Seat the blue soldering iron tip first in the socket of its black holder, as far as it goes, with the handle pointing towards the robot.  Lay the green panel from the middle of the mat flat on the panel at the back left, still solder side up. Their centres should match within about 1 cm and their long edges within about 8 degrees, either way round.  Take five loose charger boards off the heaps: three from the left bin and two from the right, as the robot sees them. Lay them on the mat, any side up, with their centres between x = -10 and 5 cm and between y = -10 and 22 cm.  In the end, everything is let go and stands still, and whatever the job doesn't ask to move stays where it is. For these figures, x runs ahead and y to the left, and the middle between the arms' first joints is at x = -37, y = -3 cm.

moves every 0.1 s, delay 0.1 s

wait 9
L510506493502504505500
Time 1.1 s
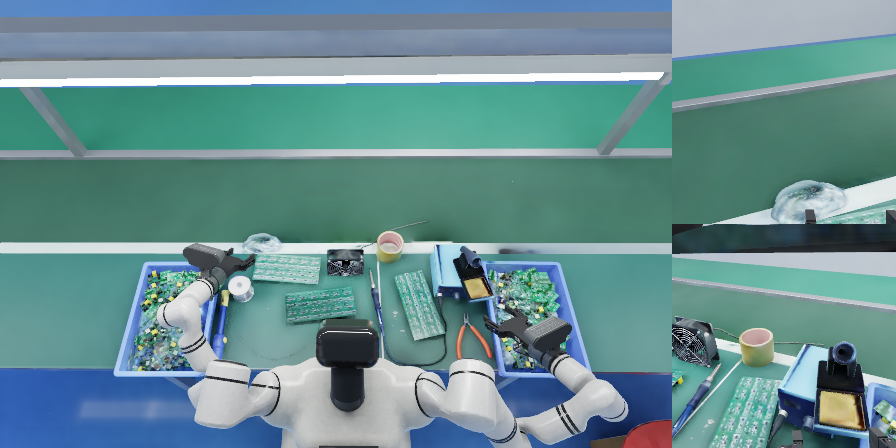C558 R600774346467557575591499541062e588756266 L422778394524559577596499471062e422765296

L520512486505509510500
L526517482505510510494
L525516482505509510494e514505462
L525516482505509510493e511502459
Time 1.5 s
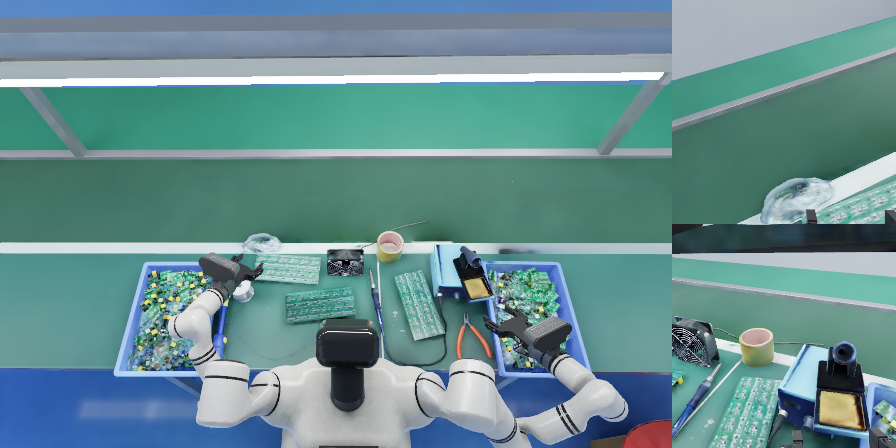C558 R600774346467557575591499541062e588756266 L430782389526557578590515459059e428767288

L519516481505508511500
L521516481505508511495
L523515482505508510500e516496465
L522515483505508510495e509492463
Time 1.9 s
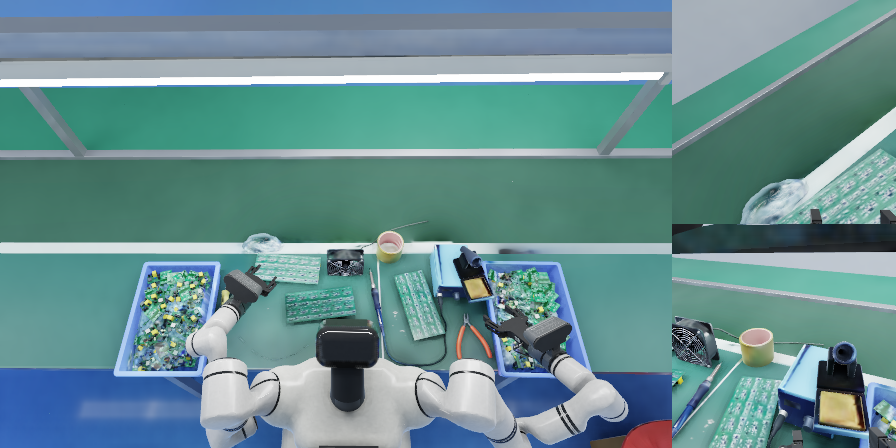C558 R600774346467557575591499541062e588756266 L441788382528555579579534448053e435767274

L518516482505508512500
L518516481504508512494
L520515482505508511500e505487469
L520515483505508511495e499485469
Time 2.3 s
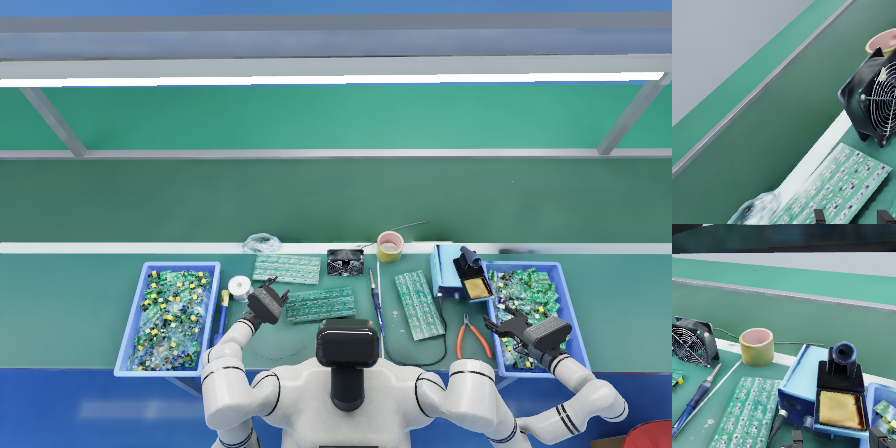C558 R600774346467557575591499541062e588756266 L451794375531553579563550441047e440764260

L517518481504508512500
L518517481504509512495
L519517481505509512500e489484478
L520517481505509512494e483485480
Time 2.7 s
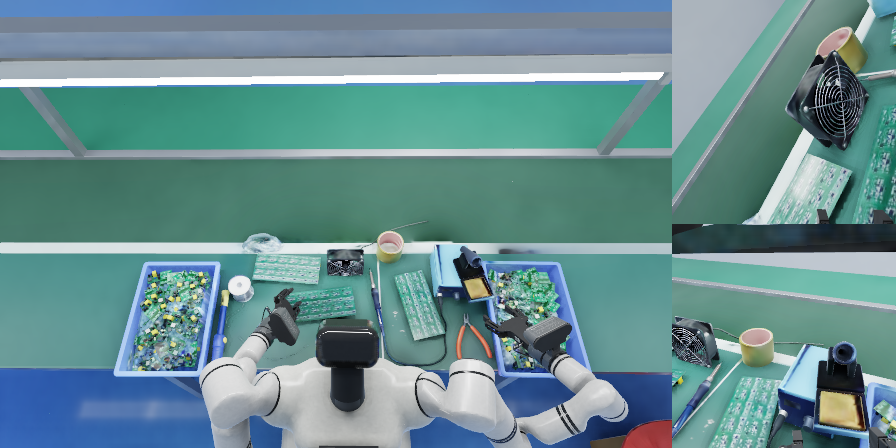C558 R600774346467557575591499541062e588756266 L461800368533552579545565438041e440758250

L518518480504509513500
L517516483504509512494
L515513486504507509500
L512510489503506507500
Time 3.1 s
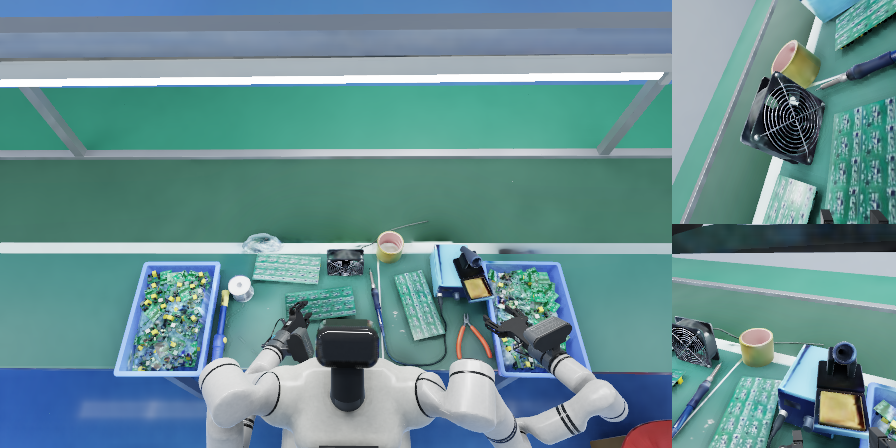C558 R600774346467557575591499541062e588756266 L470806361535552578525575439034e436753244

L506506493501503505500
L505505495501502504500
L507505495502503504500e493498499
L507505495502503503500e491498500
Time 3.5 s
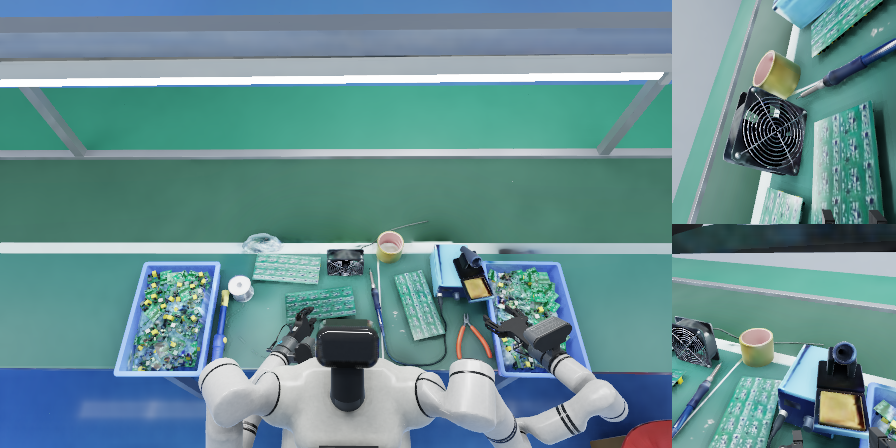C558 R600774346467557575591499541062e588756266 L474808358536552577517578440033e436752242

L505504495502503504500
L505504496501502503500
L504504496501502503500
L504503497501502502500
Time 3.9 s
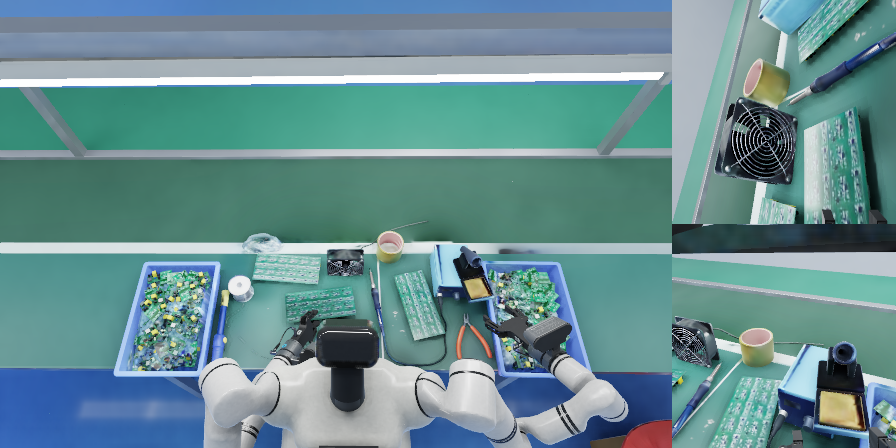C558 R600774346467557575591499541062e588756266 L476810356536552577511580441033e434751242

L504503497501502502500
L503503497
L501501498
hold
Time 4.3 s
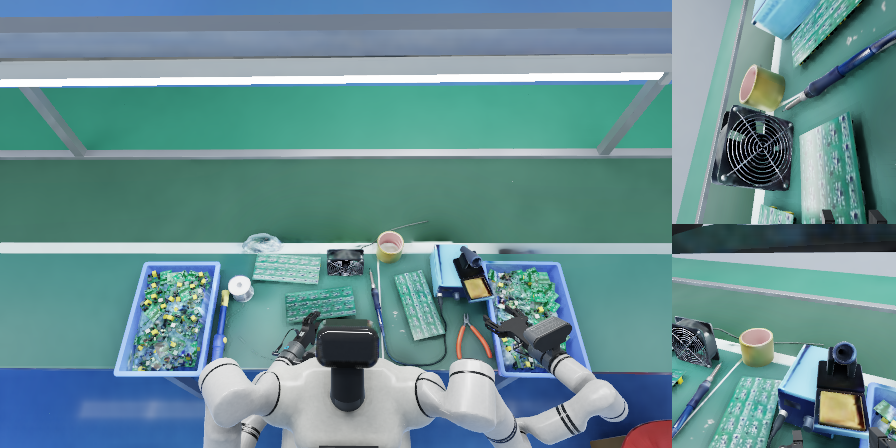C558 R600774346467557575591499541062e588756266 L478811355537552577508581442033e434751242

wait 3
L500509501
L499518503
L499515508
L498506513
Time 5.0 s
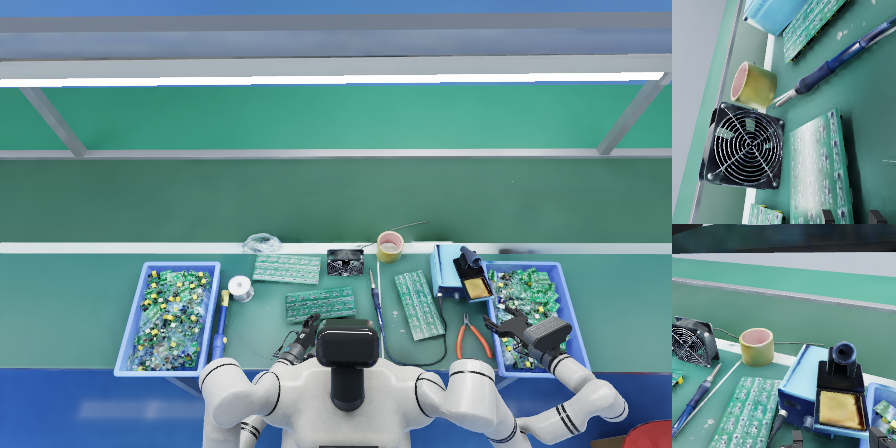C558 R600774346467557575591499541062e588756266 L477816355537553577507581441033e433752244

L500501513
L501501511
L500500510
L500499510
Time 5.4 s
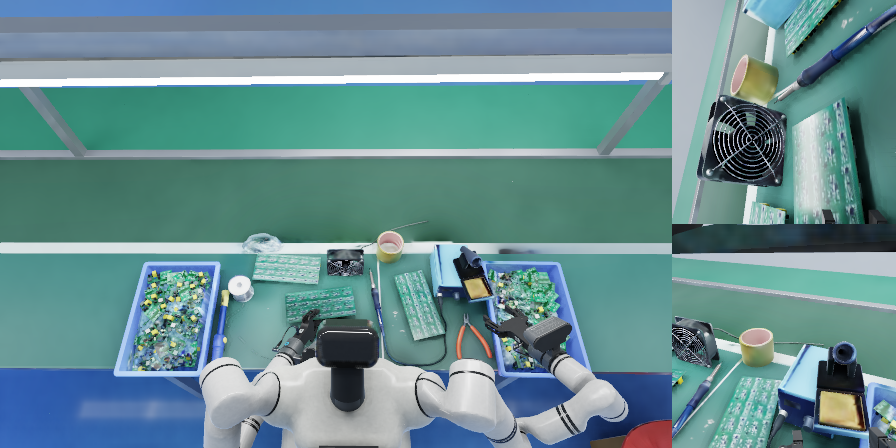C558 R600774346467557575591499541062e588756266 L477817360536552577507581442033e433755247

L501501506500500500467
L501501504500500500467
L501501502500500500480
L500500502500500500487e495501502
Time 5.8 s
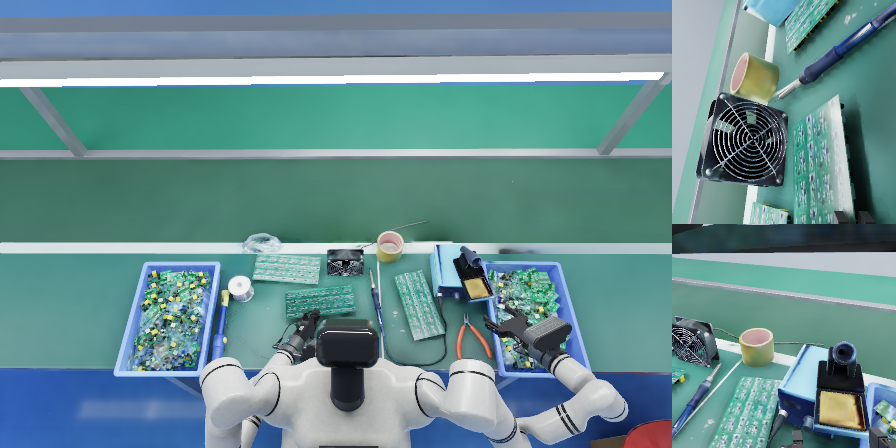C558 R600774346467557575591499541062e588756266 L477817362537553577507581441013e433757249

L500500501500500500488e495501502
L500501500500501501488
L500493500
L500486500
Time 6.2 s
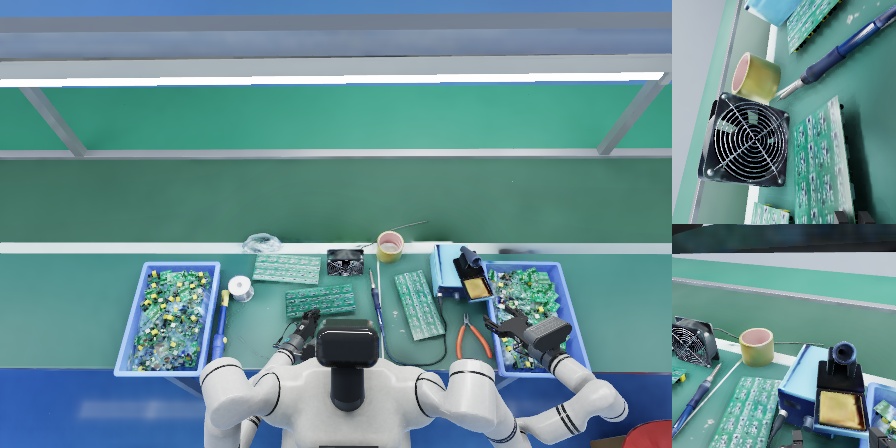C558 R600774346467557575591499541062e588756266 L477817362537553577507581441013e432757249

L499478503505499500490
L499472506510499501489
L498469508514500502491
L497467510517500502491
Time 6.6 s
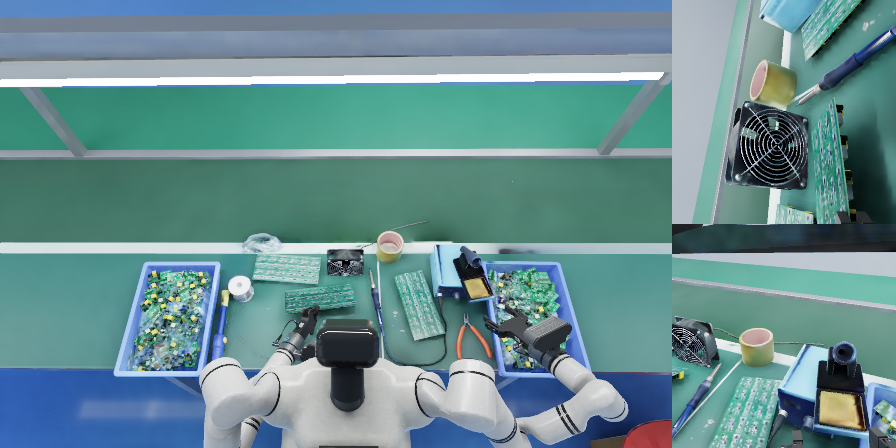C558 R600774346467557575591499541062e588756266 L477808363536546581506586449009e432755247

L498480506511500501491
L500492502504500500492
L501498501
L501497501
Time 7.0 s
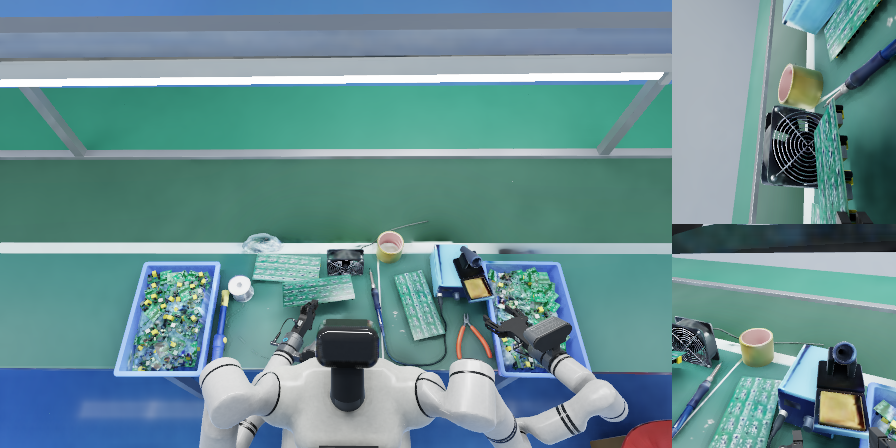C558 R600774346467557575591499541062e588756266 L476802365535537586504591459009e429754246

L501497501
L501497501
L500497501
hold
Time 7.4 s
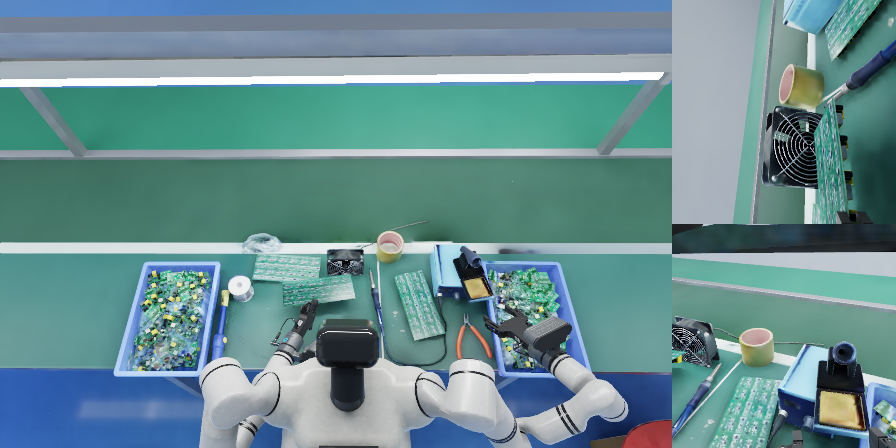C558 R600774346467557575591499541062e588756266 L476802365535537586505591459009e429754246

hold
hold
hold
L490482508500502500492
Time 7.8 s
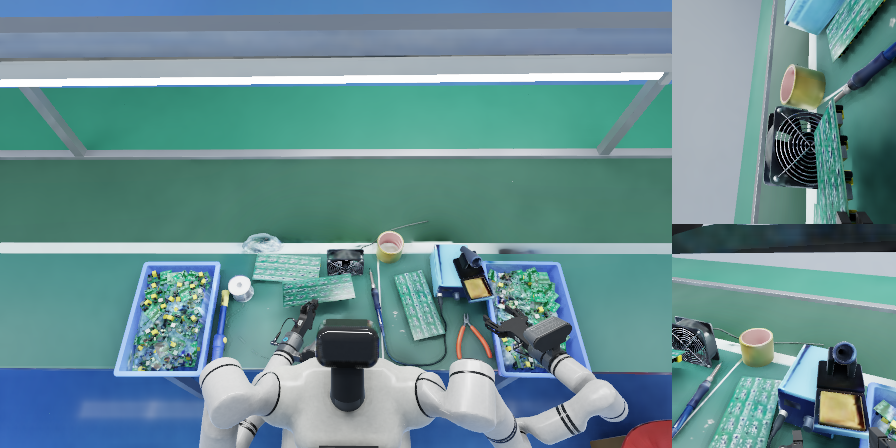C558 R600774346467557575591499541062e588756266 L476801365535536586505591460009e428754246

L480463515500504500492
L476454518501506500492
L477460515499507501492
L478470517500507502492
